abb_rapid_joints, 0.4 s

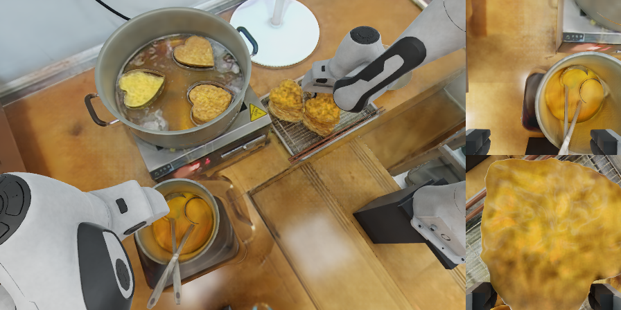R joints 4 32 0 -136 -3 169 -93, 480 -332 120, 0 0 -100, 58 81 0, 75. L joints 0 -38 0 -159 1 121 44, 329 370 429, -1 2 -100, 0 -100 -2, 78. Camera 212 206 928, 28 -16 -95, -50 -87 0
T_ROB_R: MoveAbsJ [3.8,32.5,0.1,-136.5,-2.5,168.9,-92.7], vmax, fine, tool0;
T_ROB_R: g_MoveTo 74.7;
T_ROB_L: MoveAbsJ [-0.4,-37.6,-0.3,-158.8,1.0,120.6,44.1], vmax, fine, tool0;
T_ROB_L: g_MoveTo 78.0;

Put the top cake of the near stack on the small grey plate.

T_ROB_R: MoveAbsJ [3.4,32.6,0.4,-136.5,-2.6,169.0,-92.8], vmax, fine, tool0;
T_ROB_R: g_MoveTo 72.6;
